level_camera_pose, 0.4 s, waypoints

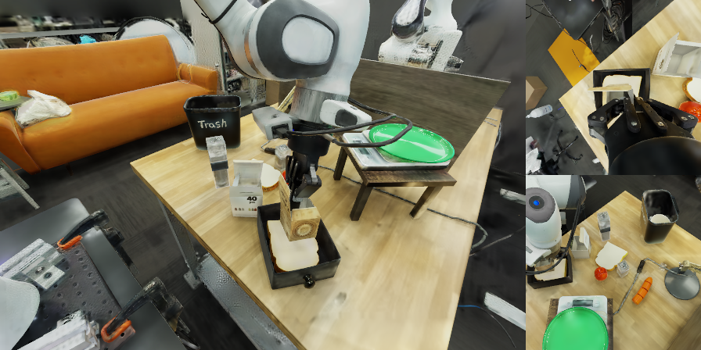R 64 324 305, -16 95 -27, -17 24 96, 7. Camera 445, 0 63 77, 100 -1 0
R516581326484595473483524596007

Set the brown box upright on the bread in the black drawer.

R516592325482597482483515597007
